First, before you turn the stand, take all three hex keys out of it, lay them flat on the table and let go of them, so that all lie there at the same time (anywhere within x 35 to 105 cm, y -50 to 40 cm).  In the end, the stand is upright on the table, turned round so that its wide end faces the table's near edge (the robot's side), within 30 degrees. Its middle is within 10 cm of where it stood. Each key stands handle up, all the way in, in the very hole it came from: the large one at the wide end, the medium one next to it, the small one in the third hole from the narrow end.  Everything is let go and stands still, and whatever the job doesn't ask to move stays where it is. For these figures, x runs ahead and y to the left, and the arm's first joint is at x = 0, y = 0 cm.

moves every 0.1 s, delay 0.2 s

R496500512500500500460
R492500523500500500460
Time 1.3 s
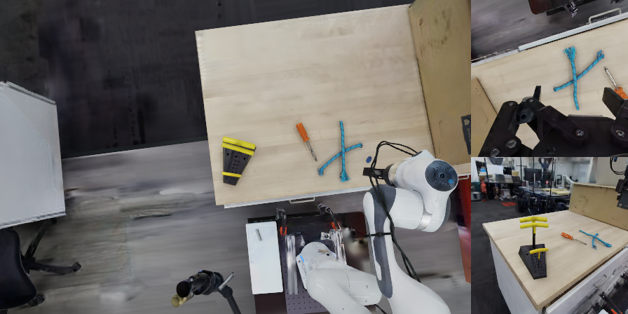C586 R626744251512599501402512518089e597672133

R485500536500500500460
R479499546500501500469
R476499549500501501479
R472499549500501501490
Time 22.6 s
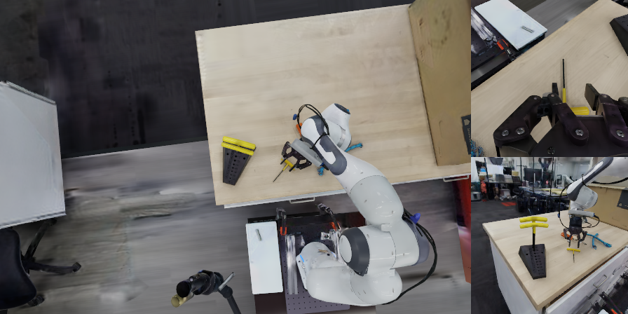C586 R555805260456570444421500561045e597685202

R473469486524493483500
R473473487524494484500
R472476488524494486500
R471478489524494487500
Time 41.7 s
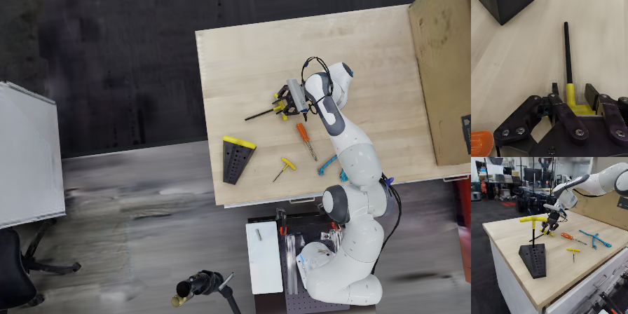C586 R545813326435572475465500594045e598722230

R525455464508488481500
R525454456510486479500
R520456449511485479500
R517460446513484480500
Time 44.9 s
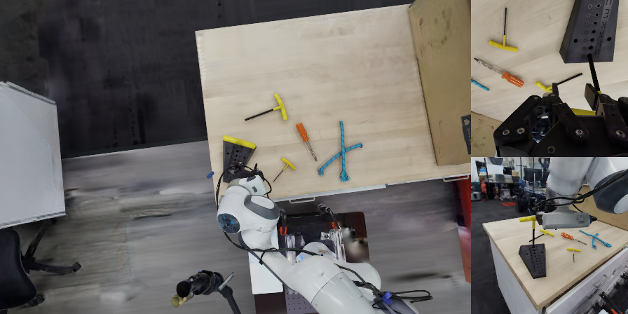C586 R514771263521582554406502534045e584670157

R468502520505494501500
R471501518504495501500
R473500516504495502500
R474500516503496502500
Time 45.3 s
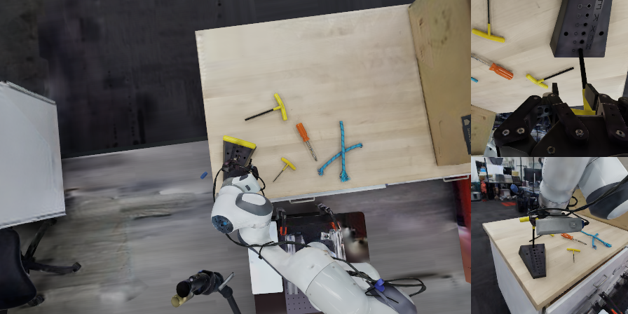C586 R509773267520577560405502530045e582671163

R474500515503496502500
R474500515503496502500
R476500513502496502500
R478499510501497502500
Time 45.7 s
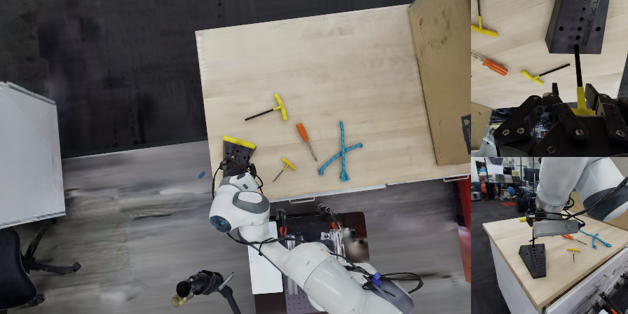C586 R507773270520575563404502527045e581671165

R479499508501497502500
R480498507501497502500
R481498507501498502500
R482498507500498503500
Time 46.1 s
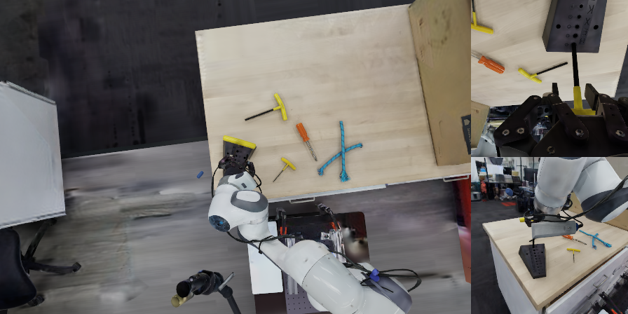C586 R506773271519574564404502526045e580672167

R485499506
R489501505
R494501503
R498501501
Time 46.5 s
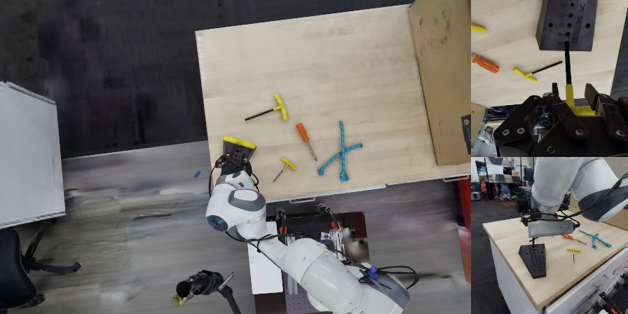C586 R502773272517574565403500525045e579672169

hold
hold
R502498499
R502498499
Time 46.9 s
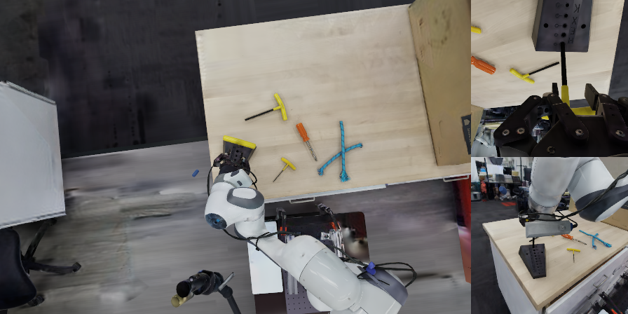C586 R501773273516575565403500524045e579673170

R502498499
R502498499
R502498499
R502498499
R502499499
R502499499
R502500499
R502501499
R502501499
R502501499
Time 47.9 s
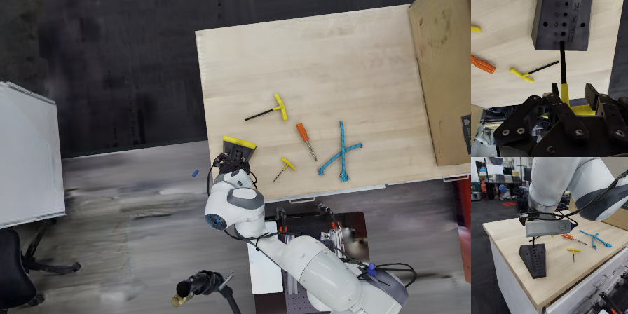C586 R501773273516574565403499524045e579673170

R505504507
R506506513
R506506516
R504508517
R502509516499499499500
R500509516
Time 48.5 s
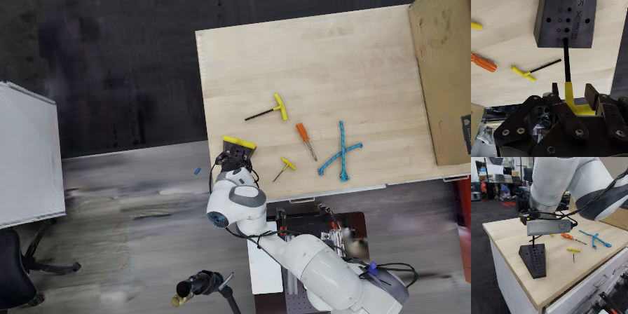C586 R503773275517574565403500525045e579673170

R498508516
R496506514
R495505515
R495505516
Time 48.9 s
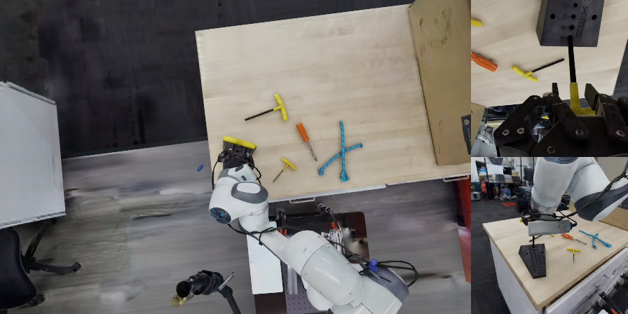C586 R505775277517574565403501525045e579673172

R495505517
R495505515
R494504512
R493504510
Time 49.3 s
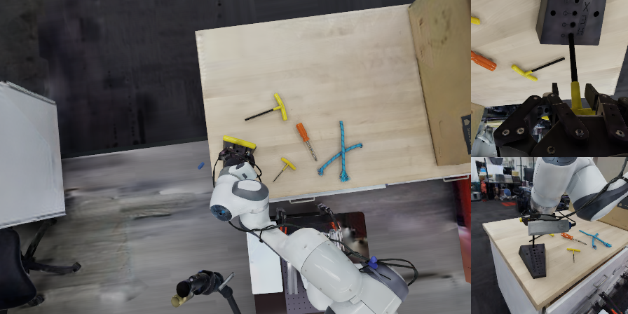C586 R506775279517574565403500525045e579673173

R493503509
R493503509
R493503509
R494503508
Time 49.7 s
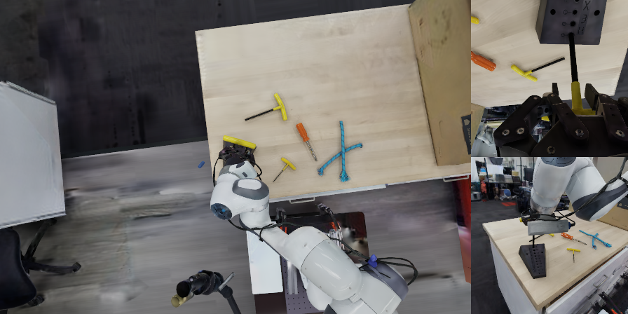C586 R506775280517574565403500525045e579674174

R496503506
R497501503
hold
R499498498
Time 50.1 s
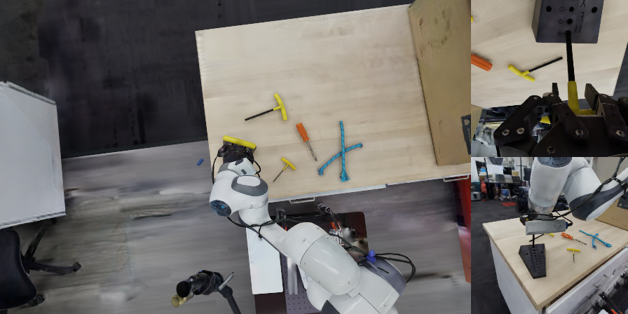C586 R504776282517574565403500525045e578674176

R500498498
R501499498
R502499498
R503499499
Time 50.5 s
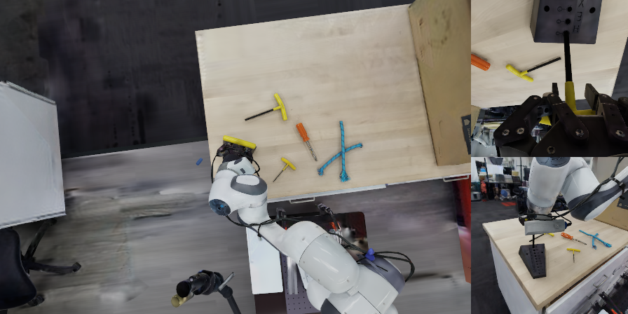C586 R504776282516575565403500524045e578675177

R503499499
R503499499
R502499498
R502499498
R502499498
R502499498500501500460
R502499498500501500460
R502500498500501500460
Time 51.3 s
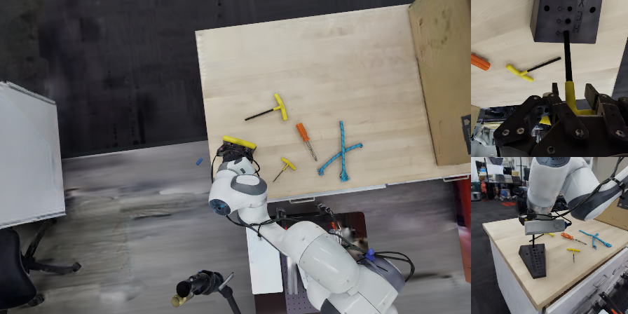C586 R504776283516575565403500524043e578675177

R502500498500501499470
R502501498500501499480
R502501498500501500486
R502501498500501500486
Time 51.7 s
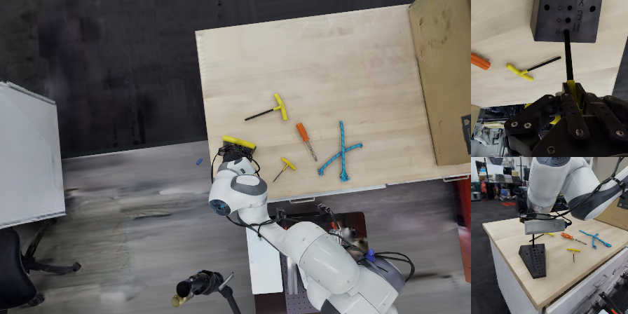C586 R504776283516574565403500524014e578675177

R502501499500501500486
R501501499
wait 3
R501499499
R501496499
R501493499
R500489499
R499483500
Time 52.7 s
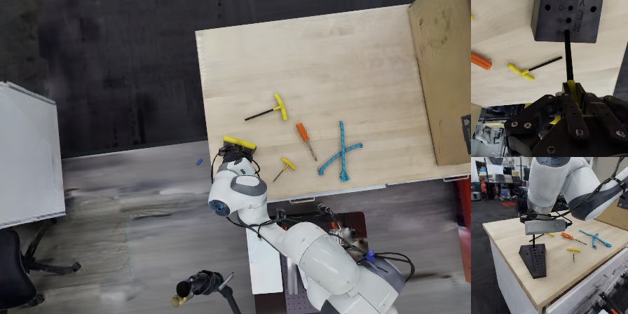C586 R504776282517574565403501525014e578674176

R498477500
R497473501
R496471501
R495466502
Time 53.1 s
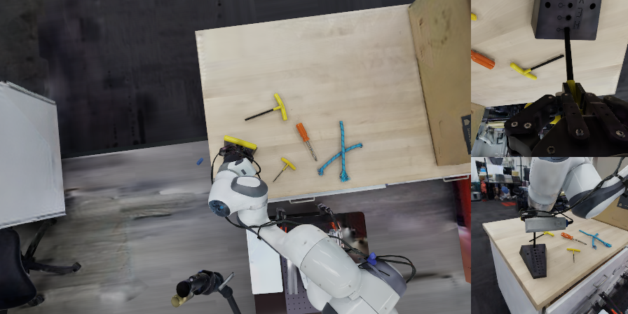C586 R505773282518574565404500527014e579674175

R495462502
R494469503
R493477504
R493486504499497500490
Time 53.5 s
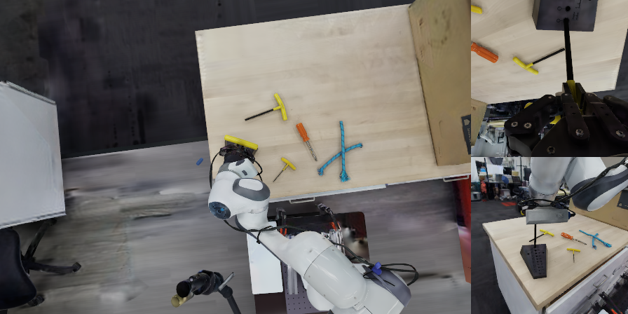C586 R506766281518574565404500527014e580673171

R492492504499497500490
R492494505
R492494505
R492494505
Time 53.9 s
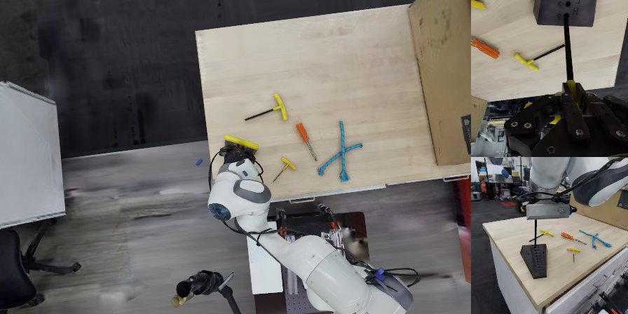C586 R506763281518574565404501527014e581672169

R493495505
R495498504
R498501503
R499503502
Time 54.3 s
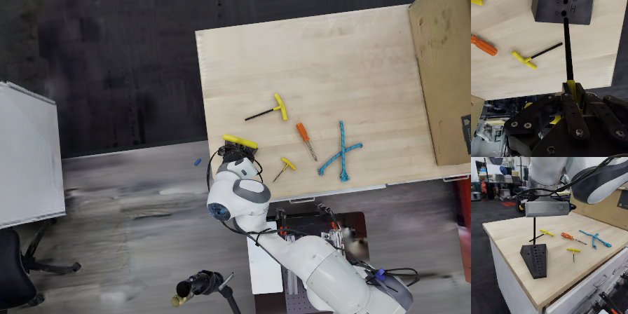C586 R504761282517574565403501525014e581672169

R500503502
R500502501
hold
hold
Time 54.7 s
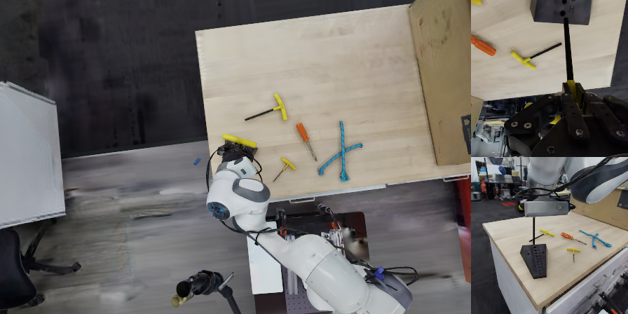C586 R504761282517574565403501525014e580672169

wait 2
R510494505496495501490
R520488509492491502490
R533485515488486502490
R543484518487484502490
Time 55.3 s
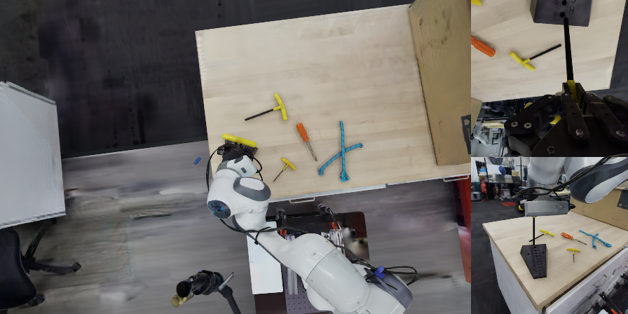C586 R504761283515576563403501522014e581672169

R538489512490486502490
R539495508490486501490
R539500506488484501490
R532501503490487500490
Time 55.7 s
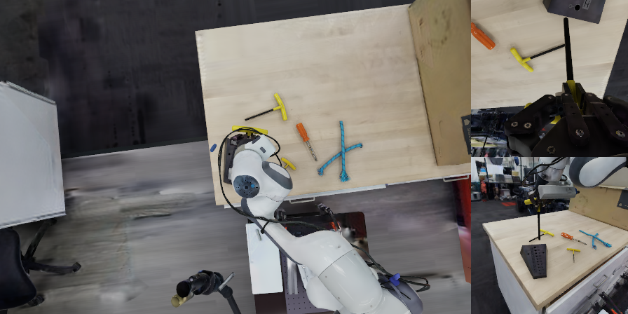C586 R514757290505585553400501508014e584671168

R536502507490486500490
R538503509488485499490
R532503507490487499490
R535504510488487498490
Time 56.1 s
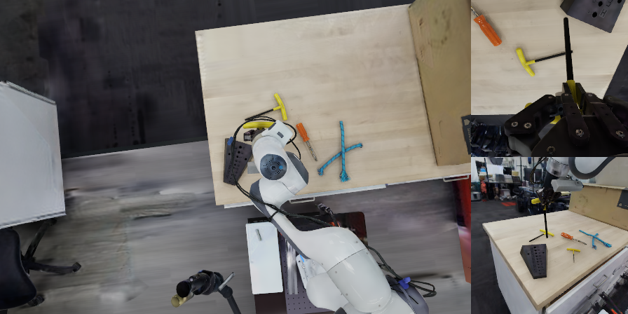C586 R524758293497591542400500493014e586671168

R535506512486485497490
R527507511488487497490
R530509516487487497490
R532512517485485496490
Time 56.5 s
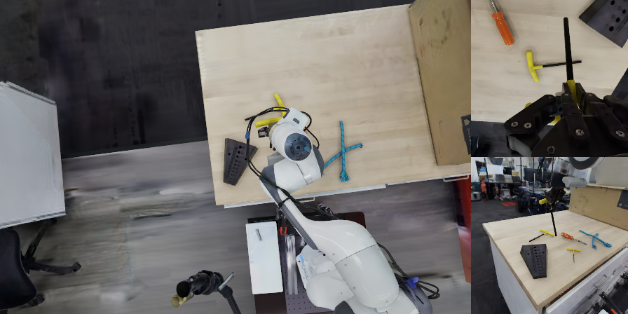C586 R536758296494595530402501478014e588671170

R526511514487488497490
R529512517487487496490
R532513518486486495490
R526511515488488495490
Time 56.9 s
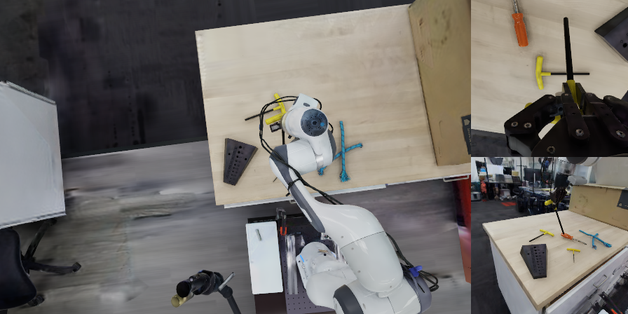C586 R545761300494598518406501465014e589673178

R530512518487487494490
R533515518486486493490
R529513516488488493490
R534515519488487491490
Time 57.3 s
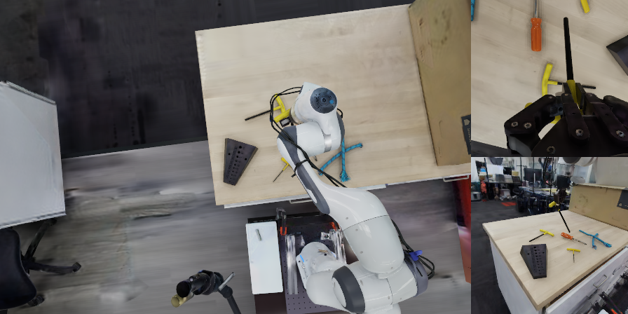C586 R554764304497600505413500451014e589677187

R538517520488486489490
R533515518490488489490
R535517519490487488490
R538519520489486487490
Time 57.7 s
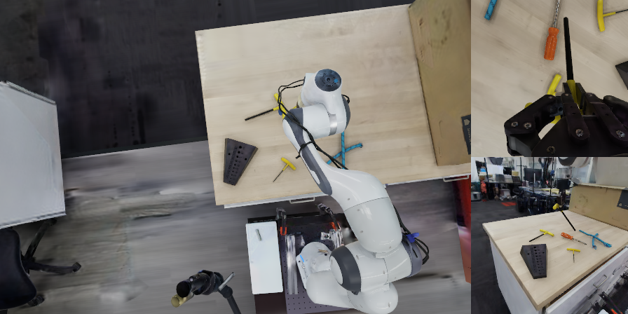C586 R563769308502600493421498439014e590682197

R533516517491488488490
R535518519491488487490
R537521519490486485490
R532517516492488486490
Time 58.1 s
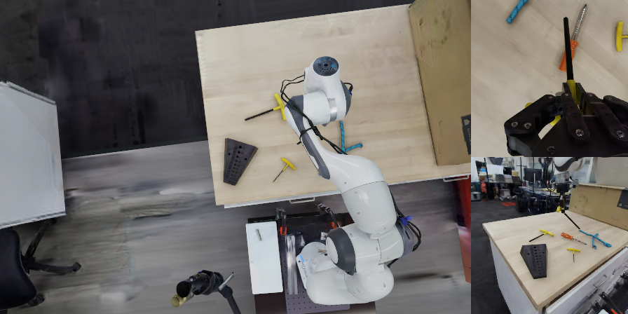C586 R572774313512598485430498429014e589689207

R532520518492487485490
R534522518492486484490
R528518515493488485490
R528522515494487484490
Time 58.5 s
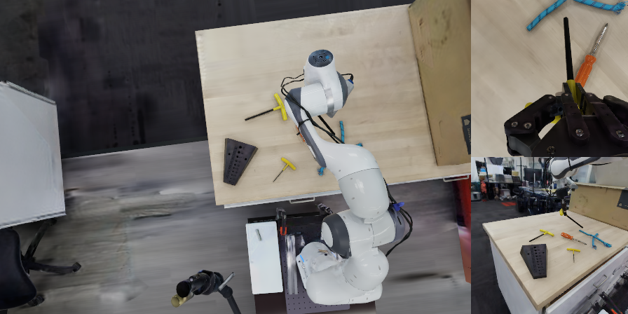C586 R581780317524595479441497420014e589697215

R530524516494485482490
R526519513495487483490
R525523513495487482490
R526526513495485481490
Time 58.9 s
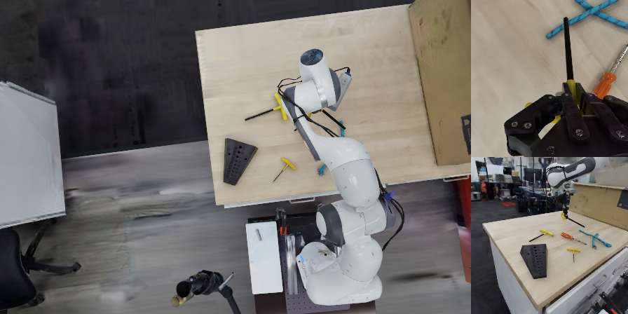C586 R589789321537590477453497412014e587705221

R522520512496487483490
R519524512497486482490
R516525513498486482490
R515524512499486483490
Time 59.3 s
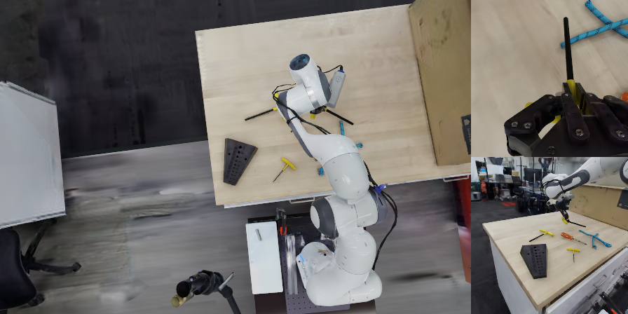C586 R595798323550583477465496407014e585711224

R511516510500490486490
R509513507501491487490
R509509506501491488490
R508508505501491488490
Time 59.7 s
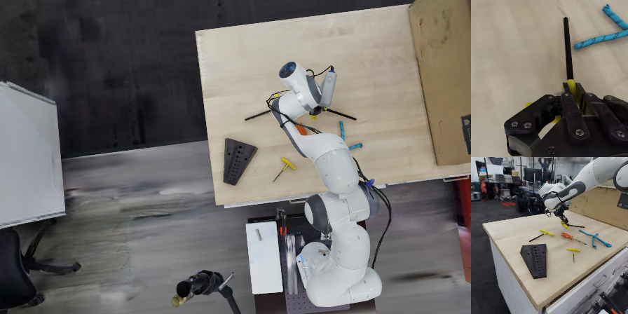C586 R598806325561577481475496403014e582717227

R507507503501492489490
R507506502502493490490
R506504502502494491490
R506503502502496492490
